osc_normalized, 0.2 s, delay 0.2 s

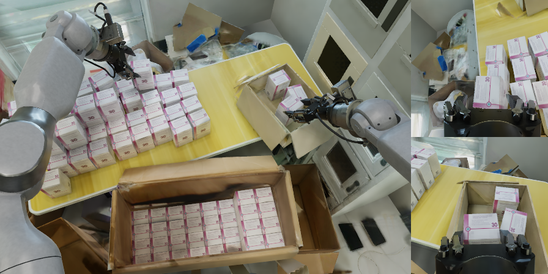R 663 -298 128, 58 40 -71, 58 -82 0, 60. L 802 193 194, 38 -34 -86, -92 -22 -32, 72. Camera 119 8 997, 46 -2 -89, -5 -100 0

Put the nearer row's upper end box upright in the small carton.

[-0.006, 0.001, -0.077, -0.002, 0.003, 0.002, -0.10, 0.010, -0.011, -0.064, 0.000, 0.000, 0.000, -0.64]
